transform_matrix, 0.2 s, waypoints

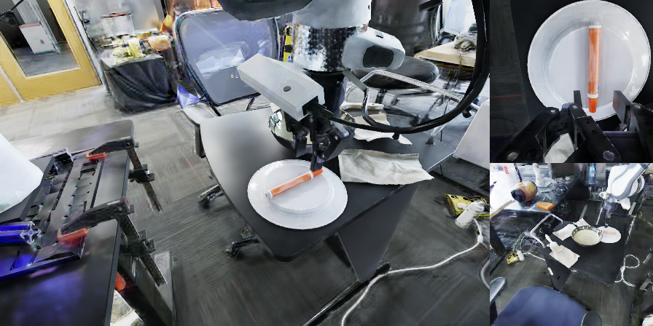R 530 -120 77, 0 6 -100, -16 99 6, 42. Camera 331 -418 343, 21 76 -62, 95 -32 -7
matrix: -0.988 -0.157 0.000 0.530 -0.157 0.986 0.059 -0.120 -0.009 0.058 -0.998 0.077; gripper: 0.042

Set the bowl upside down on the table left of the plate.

matrix: -0.998 -0.058 -0.005 0.579 -0.056 0.941 0.335 -0.116 -0.015 0.334 -0.942 0.108; gripper: 0.047
